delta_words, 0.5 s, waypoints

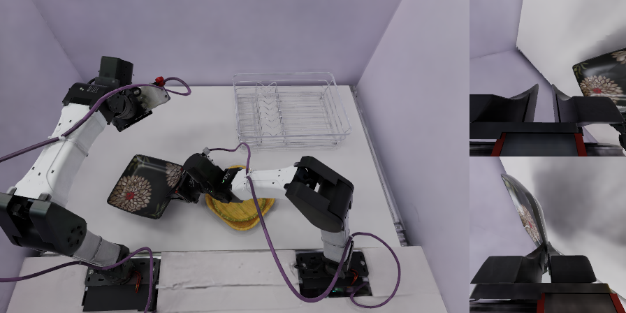R -183 767 329, -73 63 28, 59 78 -21, 5. L -308 594 491, -11 80 59, 51 56 -65, 31. Camera 852, 2 85 52, 100 -2 0

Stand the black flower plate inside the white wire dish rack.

R right 55 up 51 away 71 tipaway 25 ccw 5 tipright 17 close 5 L right 0 open 1
